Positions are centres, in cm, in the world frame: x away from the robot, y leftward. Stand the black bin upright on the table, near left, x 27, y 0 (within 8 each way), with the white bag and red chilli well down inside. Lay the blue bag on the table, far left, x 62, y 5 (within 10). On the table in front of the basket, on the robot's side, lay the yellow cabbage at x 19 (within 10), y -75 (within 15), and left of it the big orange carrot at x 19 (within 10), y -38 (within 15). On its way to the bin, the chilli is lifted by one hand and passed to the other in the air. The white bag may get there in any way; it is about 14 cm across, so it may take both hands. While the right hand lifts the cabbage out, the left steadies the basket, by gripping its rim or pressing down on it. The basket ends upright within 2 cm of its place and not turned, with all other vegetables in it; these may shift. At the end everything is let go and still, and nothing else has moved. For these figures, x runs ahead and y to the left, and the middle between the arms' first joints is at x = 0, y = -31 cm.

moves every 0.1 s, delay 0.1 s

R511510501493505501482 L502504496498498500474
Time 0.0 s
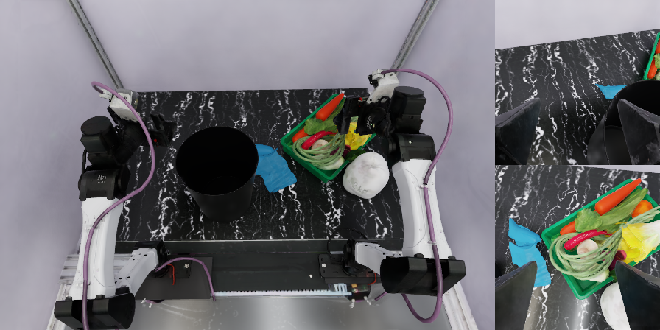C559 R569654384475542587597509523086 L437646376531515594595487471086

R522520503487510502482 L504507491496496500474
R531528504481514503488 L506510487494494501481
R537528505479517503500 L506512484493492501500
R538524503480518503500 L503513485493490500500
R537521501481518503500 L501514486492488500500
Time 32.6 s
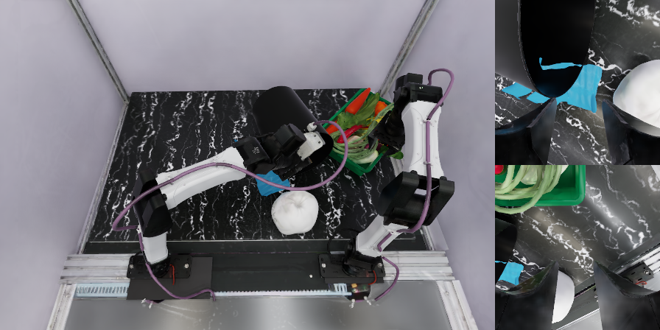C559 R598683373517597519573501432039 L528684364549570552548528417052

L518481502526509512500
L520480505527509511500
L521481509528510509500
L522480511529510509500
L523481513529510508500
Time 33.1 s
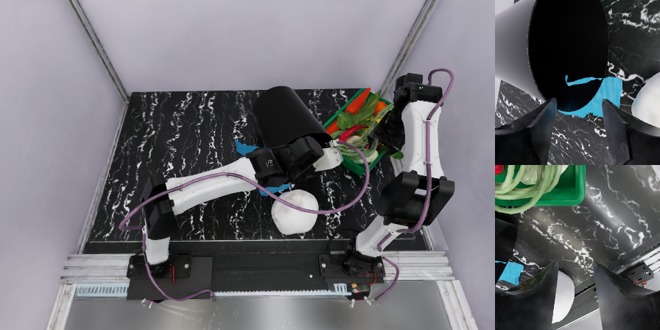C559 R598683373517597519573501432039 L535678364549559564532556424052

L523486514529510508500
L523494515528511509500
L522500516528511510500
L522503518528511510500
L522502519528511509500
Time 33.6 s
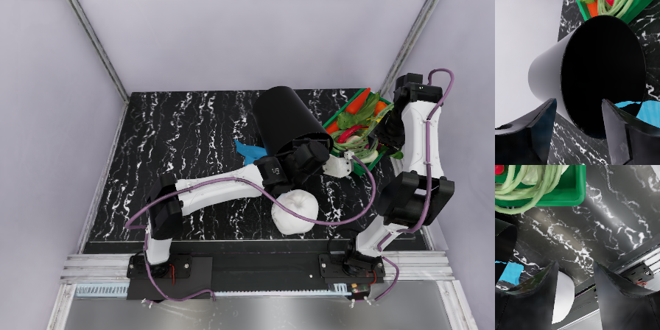C559 R598683373517597519573501432039 L543673370554541573518579442052

L520501520527511508500
L517500519524509507500
L514500517521508505500
L509500512515506503500
L507502508512506503500
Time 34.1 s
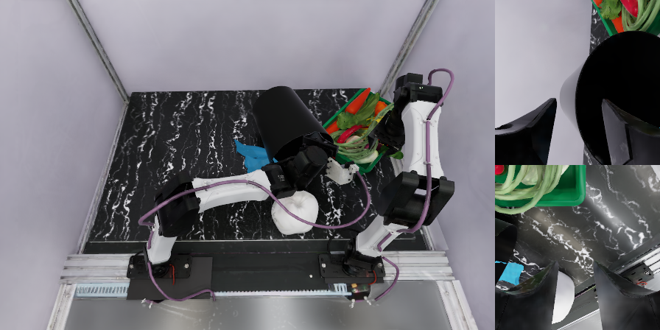C559 R598683373517597519573501432039 L550674377560526576505593465052

L507504506510506503500
L507507506509506503500
L507511507509505504500
L506513507508505505500
L506513506508505505500
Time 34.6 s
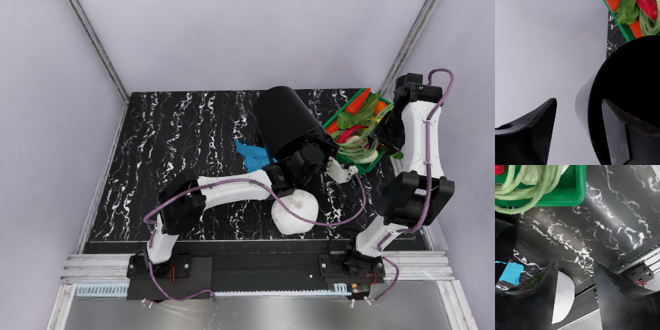C559 R598683373517597519573501432039 L552672381563518576502597476052

L504511503506504504500
L503510501504503503500
L502510499502503502500
L501510498501502502500
L500511498
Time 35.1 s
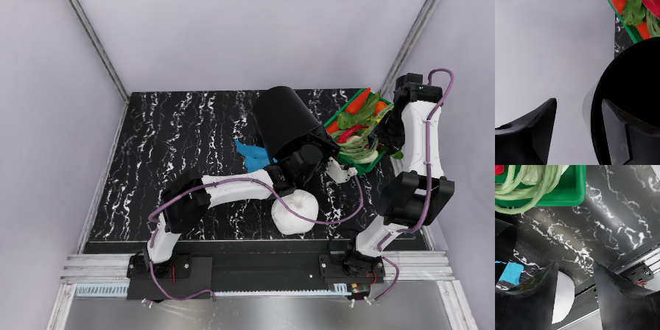C559 R598683373517597519573501432039 L554672382565514575499598482052

L500512498
L500512499
L500508499
L500503499
hold
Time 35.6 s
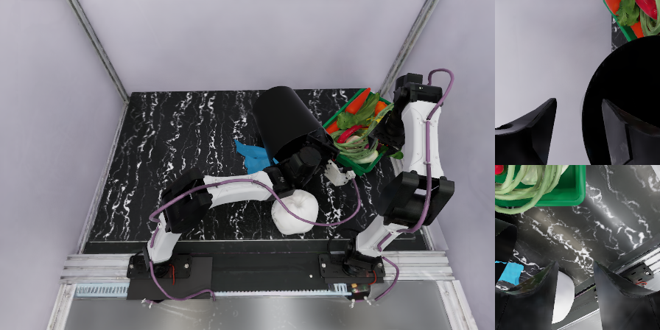C559 R598683373517597519573501432039 L554675382565516574497598482052

hold
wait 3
L497505510
L495510518
L494511518
L494512520
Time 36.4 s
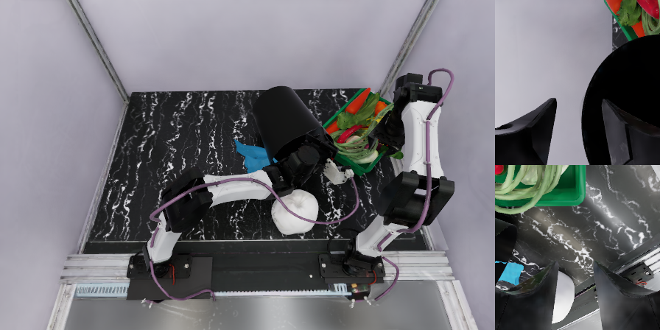C559 R598683373517597519573501432039 L552676386565515575498598482052

L496509517
L498505515
L499503510
L499501510
L500500508
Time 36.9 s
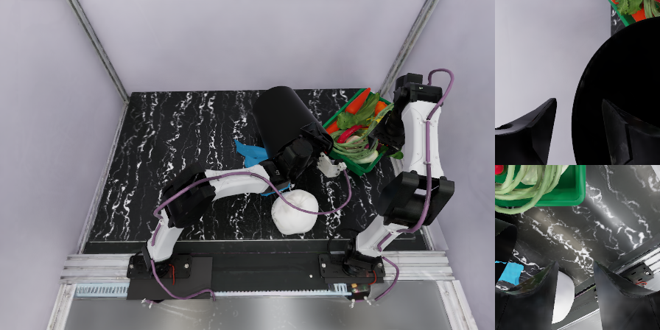C559 R598683373517597519573501432039 L550679391564516575497598481052

L500500508
L500501510
L499500510
L500498510
L501496507
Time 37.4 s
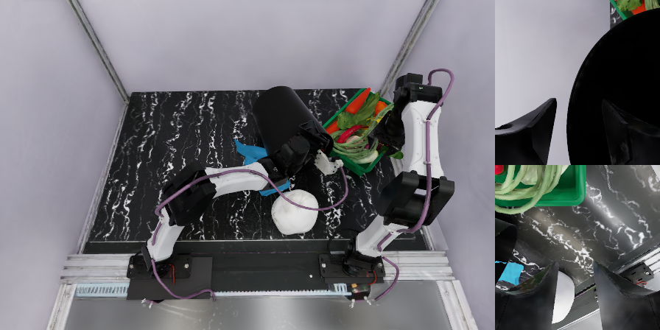C559 R598683373517597519573501432039 L549681394565517574496598481052

L502495504
L502494503
L502494503
L502494503
L502494503
L502494503
L501493503
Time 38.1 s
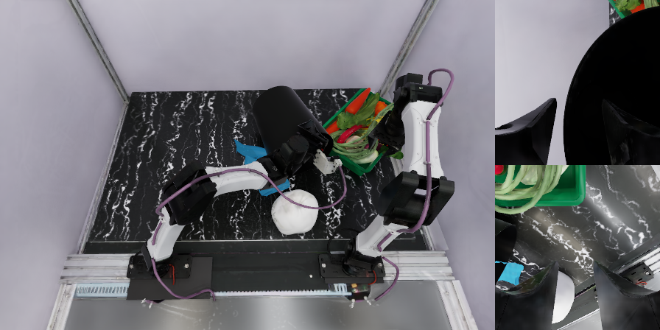C559 R598683373517597519573501432039 L549682395565517574496598481052

L501493503
L500494502
L500496501
hold
hold
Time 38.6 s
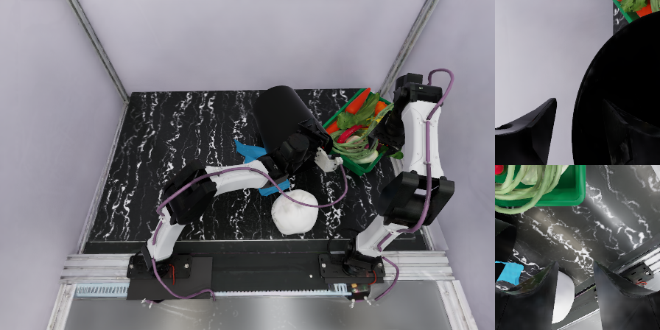C559 R598683373517597519573501432039 L549680396565516574497598482052

L499500500500500500460
L499500500500500500460
L500500500500500500460
L500500499500500500486
L500501499500500500494
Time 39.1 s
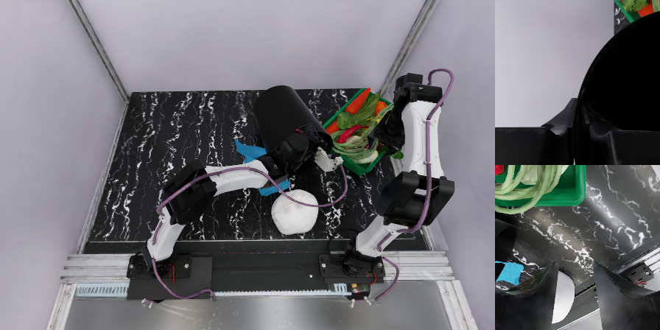C559 R598683373517597519573501432039 L549679396565515575497598483006

L501502498500500500494
L501502498499500500494
L501502498
L501502498
L501501499
L500502499
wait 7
L496490509495500497494
L492479518491500495494
L490469526487500493494
L490471523488501493494
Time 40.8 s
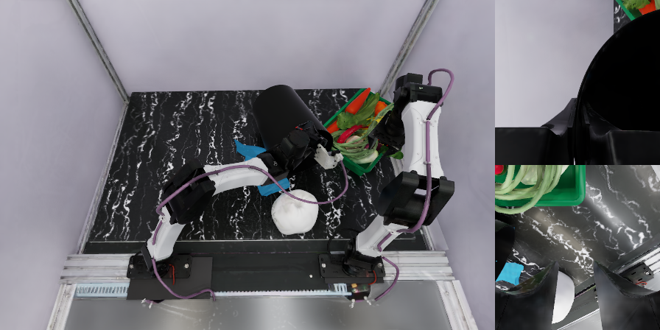C559 R598683373517597519573501432039 L548676400564518574499597477006

L485471522489501493494
L483471519490501493494
L480466520489501491494
L481469516491501492494
L477468516491500491494
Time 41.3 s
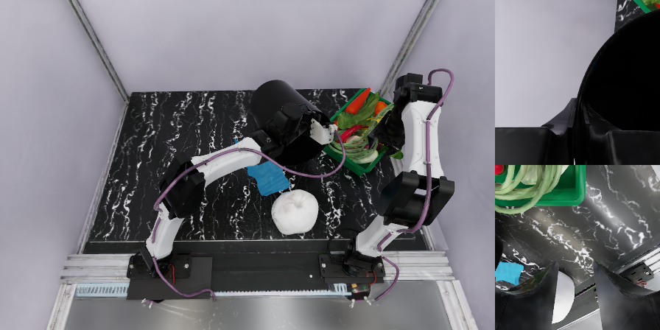C559 R598683373517597519573501432039 L543668409565521573509593465006

L474466516492500490494
L470461518491499489494
L473464514493499490494
L471463513494498490494
L470461512495498489494
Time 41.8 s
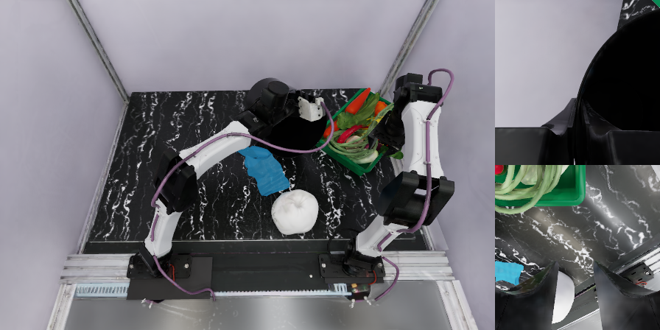C559 R598683373517597519573501432039 L535662418566522572520587455006

L466457515494497488494
L469459512496497489494
L467456513497497489494
L468455514498497488494
L465451516498496487494
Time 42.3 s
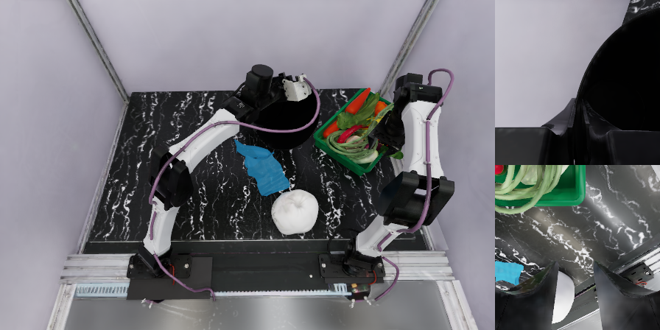C559 R598683373517597519573501432039 L524658425563524574532578447006

L472452513500497488494
L471451516502496487494
L472452517503496486494
L468452520502495484494
L478454514505497486494
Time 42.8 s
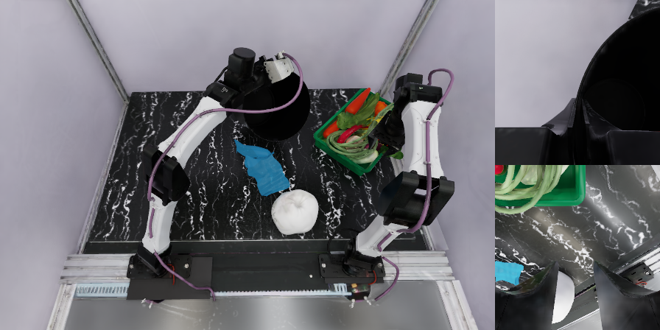C559 R598683373517597519573501432039 L511653432559527576546566441006

L472453515505495485494
L469453514505494485494
L468451514505493484494
R496501507502499498500 L464450515505492482494
R491501514503499497500 L459452516505489481494
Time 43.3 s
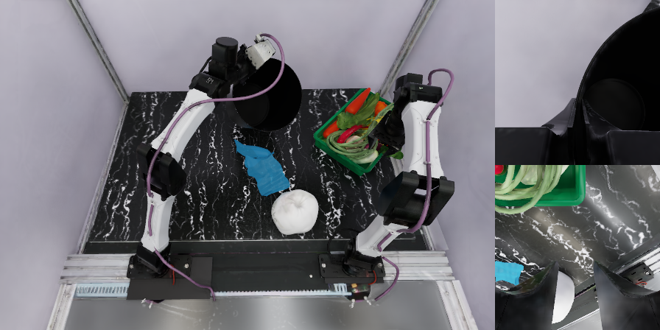C559 R598683373517597519573501432039 L499651439554527580560554441006

R490502517504499496500 L464456513505491483494
R488502521505500494500 L463458511505489483494
R490503524506501493500 L462458508505487482494
R494503521505501493500 L468457505507489484494
R493504523506501493500 L463460503507486484494
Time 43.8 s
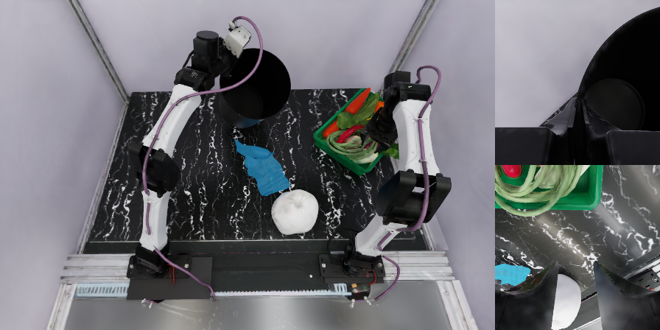C559 R593684379518595523575502434039 L484651445545527585576538448006

R493504525506502492500 L458462501506484483494
R495503521505502493500 L464457498508486485494
R493504524506502493500 L460448495511484484494
R493504526507502493500 L457441492513481483494
R495502521506502493500 L467437490515485485494
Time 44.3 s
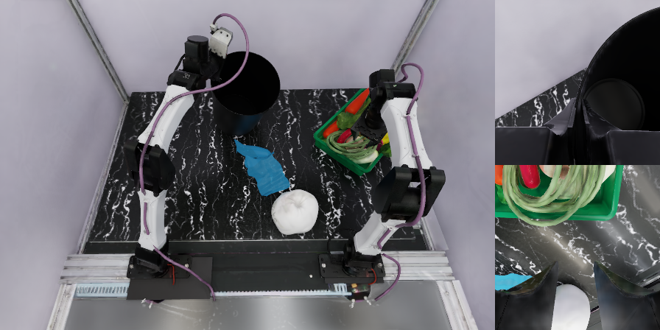C559 R589686385523593528575501434039 L471660448530534589589524460006

R492503523506501493500 L464441490514483485494
R492505525507502492500 L462446491514481484494
R491507529507502492500 L457454489511477484494
R488508532508501491500 L453458489510475484494
R489509532508502492500 L453459490510473484494
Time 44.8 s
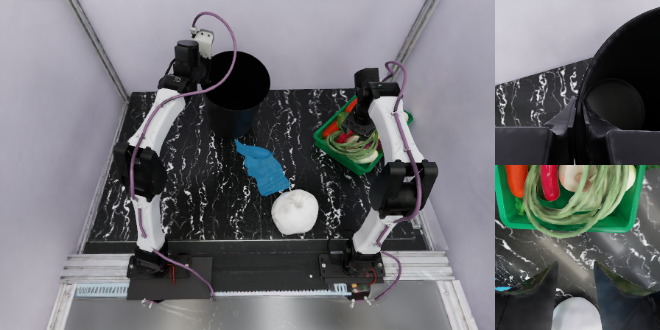C559 R584689393527590533576501435039 L458663445514537592597512481006

R490508532509502491500 L453463488508473485494
R490508532509502492500 L456468487506473486494
R490509532509502492500 L459473487504473486494
R490510531508502492500 L465482495501475488494
R491510529508502492500 L470489503499477489494
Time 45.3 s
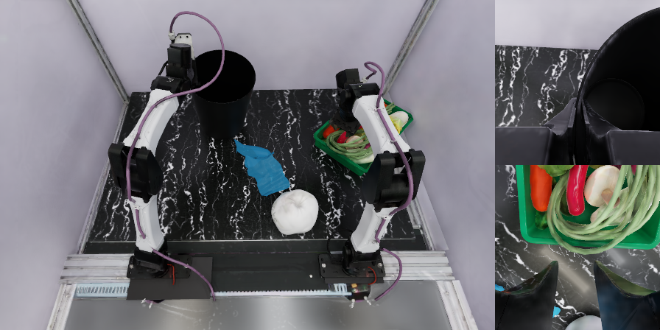C559 R578694402532587539577500436039 L444668442489545589599502512006

R494505524508503493500 L478485510501482491494
R494505524508503494500 L485490513503487492494
R493506526508503494500 L490495509502492494494
R491510528508502493500 L493493507503495496494
R488513530508501493500 L496488509505497497494
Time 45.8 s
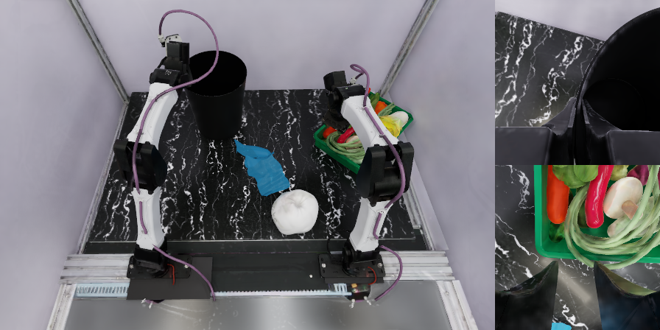C559 R574700410536583542577499436039 L437673444477553582596496529006

R489509530509501493500 L497489509505498498494
R491504528509502494500 L496491509504499498494
R494500525509502495500 L496491508504499499494
R496495520508503495500 L496491507504500500494
R497491520509502496500 L497492506503500500494
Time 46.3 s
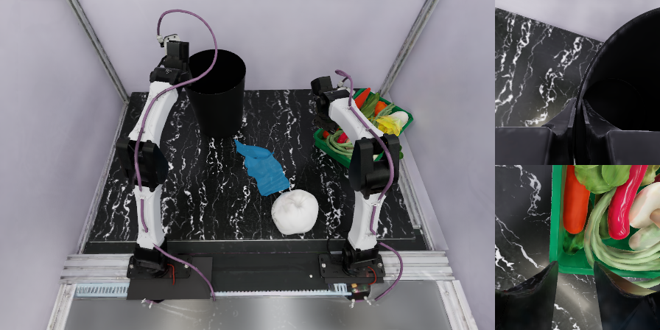C559 R570709416539581544578497437039 L436674446476554581595494532006

R496489519509502496500 L497493506503500500494
R496490520509502496500 L497494507
R495491519508502496500 L496495506
R495492519508502496500 L496496506
R495492518508502496500 L496498507502500500494
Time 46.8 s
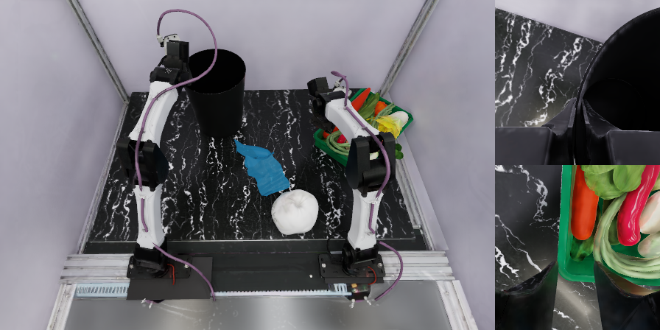C559 R569710419540579546578498437039 L436674446476554581595494532006

R496489517508502496500 L496498507
R498487515507502497500 L497498507
R499486513507502497500 L497498506
R499485512507502497500 L497497505
R500486510506502497500 L497498505
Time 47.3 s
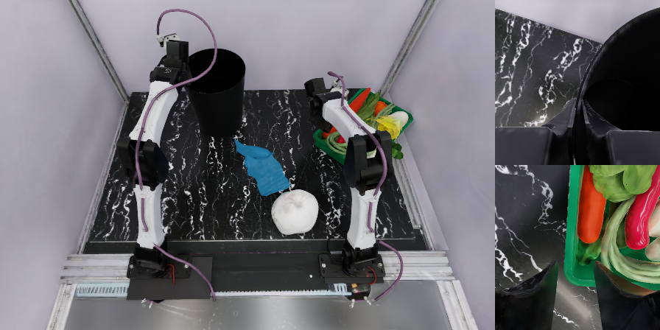C559 R568711420540578547578498437039 L436674447476553581595494532006

R500486510506502497500 L497497505
R499488509505501498500 L497498504
R499492506504501498500 L498498503
R500498503 L498498502
L499497502
